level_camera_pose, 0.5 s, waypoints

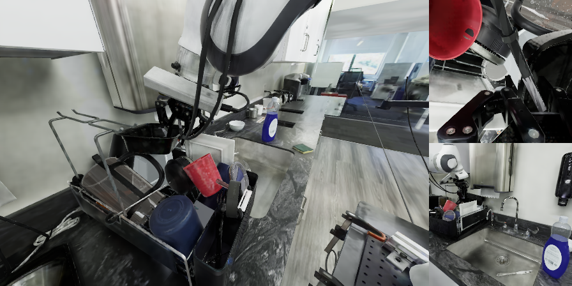R -109 176 373, -37 92 12, -92 -38 8, 33. Camera 438, -1 46 89, 100 2 0
R473544343463592512408462508033

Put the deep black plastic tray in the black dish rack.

R485527338463592513408462508074
